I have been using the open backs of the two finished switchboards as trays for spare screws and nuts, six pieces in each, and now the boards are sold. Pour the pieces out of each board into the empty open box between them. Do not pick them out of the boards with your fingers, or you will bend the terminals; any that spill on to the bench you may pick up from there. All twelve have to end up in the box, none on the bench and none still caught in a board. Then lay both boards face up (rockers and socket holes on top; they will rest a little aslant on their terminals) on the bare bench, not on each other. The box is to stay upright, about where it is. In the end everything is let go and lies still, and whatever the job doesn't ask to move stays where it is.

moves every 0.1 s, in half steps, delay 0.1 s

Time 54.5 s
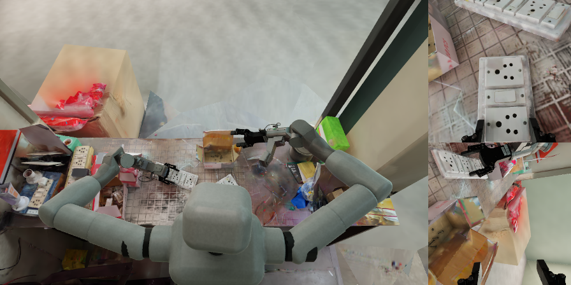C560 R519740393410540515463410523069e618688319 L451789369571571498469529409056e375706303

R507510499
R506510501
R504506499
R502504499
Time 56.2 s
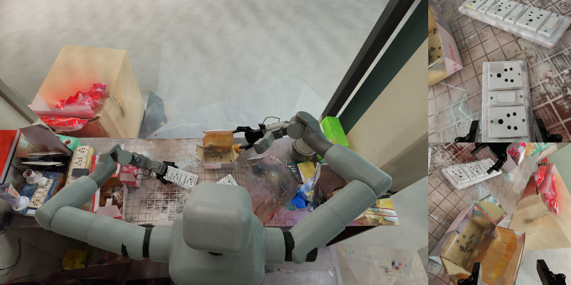C560 R522743394418557510460432561069e615683321 L450783368570571496468527409069e374704301

R504498505484508492500e498508507 L482454509
R499496506485508497500 L485462507
R504500505482512494500 L484462502
R502498506487510493500 L484462505
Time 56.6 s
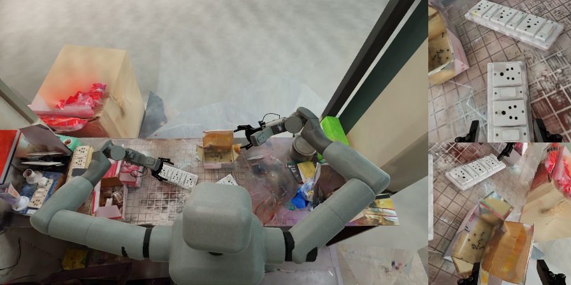C560 R524743395424564507462446575069e614682323 L446773368570571496468527409069e373703297

R501496504492506496500 L491474505
R504498505484510492500 L495486504
R508500507476516488500 L498492501
R506498508476518486500e486492511 L500494503
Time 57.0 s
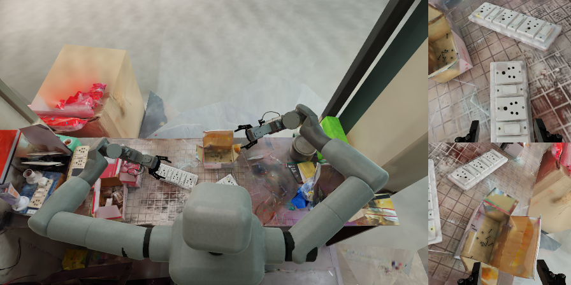C560 R525744395428569505466458584069e612680324 L444770369570571497468527409069e372702296

R508500507476520486500e486492511 L500494503
R503496508476520488500 L501494502
R506498508476520486500 L501494502
R509498508478522484500 L500496500
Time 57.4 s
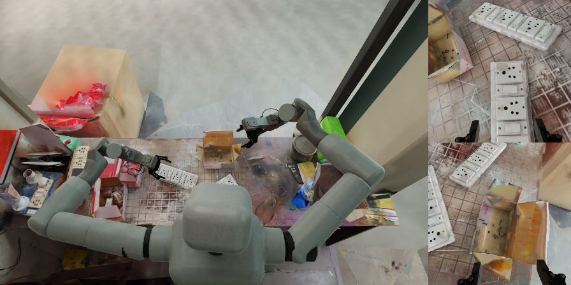C560 R526744396435576501474476594069e609678326 L444769369570571497468527409069e372702296

R509500508479522483500
R508498507481518485500
R505498506485516487500
R502498506492510493500
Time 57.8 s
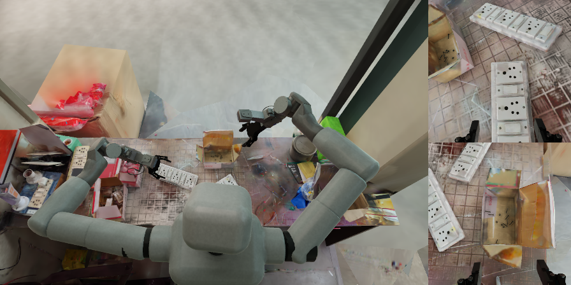C560 R529745397445583497489496599069e604675329 L444769369570571497468527409069e372702295

R500496503
R501496502
hold
hold
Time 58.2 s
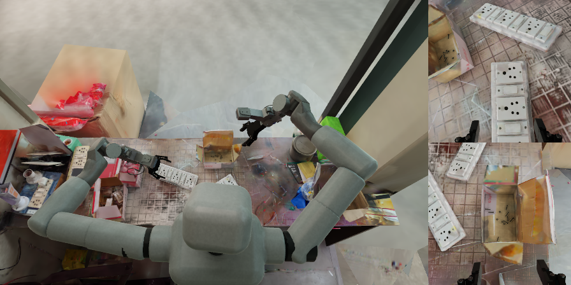C560 R529745398446584497492499600069e602674330 L444769369570571497468527409069e372702295

hold
hold
hold
hold
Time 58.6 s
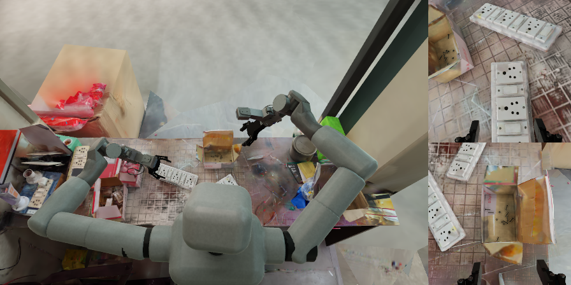C560 R529745398446584497492499600069e602674330 L444769369570571497468527409069e372702295

hold
hold
hold
hold
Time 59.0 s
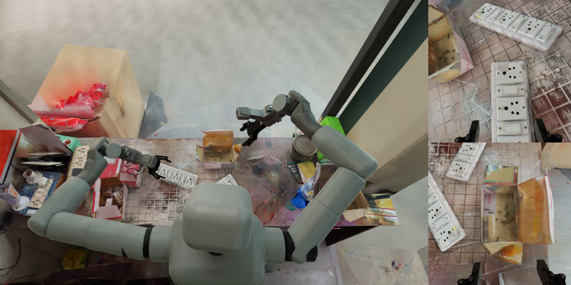C560 R529745398446584497492499600069e602674330 L444769369570571497468527409069e372702295

hold
hold
hold
hold
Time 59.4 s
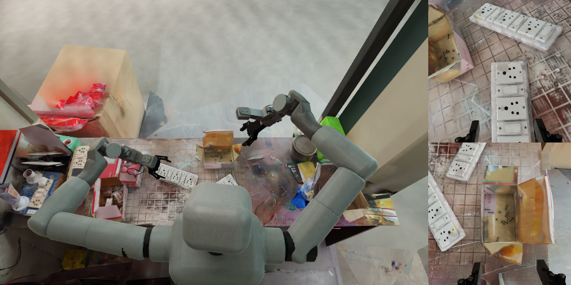C560 R529745398446584497492499600069e602674330 L444769369570571497468527409069e372702295

done
